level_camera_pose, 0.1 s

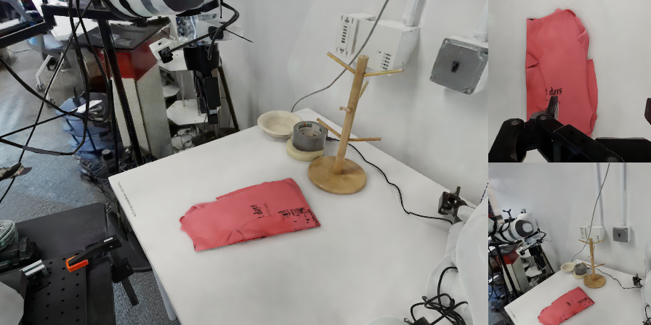R -80 374 651, 6 98 -20, -31 21 93, 87. Camera 602, 0 61 79, 100 0 0
R480594413506598480469521593087

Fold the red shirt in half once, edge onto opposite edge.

R480593413506598480469521593087
